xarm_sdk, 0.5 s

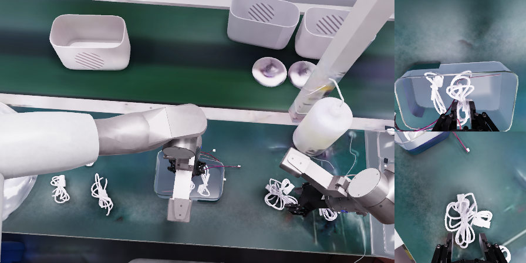R 356 -250 51, 15 30 -94, 84 -54 -3, 42. L 405 23 49, 0 0 -100, 4 100 0, 18. Camera 160 10 868, 40 -1 -91, 6 -100 3
right.set_servo_cartesian([355.9, -250.3, 50.9, -178.0, -19.5, 56.6])
right.set_gripper_position(508)
left.set_servo_cartesian([405.0, 22.8, 48.5, 179.9, 0.0, 177.5])
left.set_gripper_position(218)

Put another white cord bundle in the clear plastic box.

right.set_servo_cartesian([357.4, -248.7, 46.7, -177.8, -19.9, 56.6])
right.set_gripper_position(520)
left.set_servo_cartesian([404.9, 23.1, 38.7, 179.8, 0.0, 177.5])
left.set_gripper_position(45)
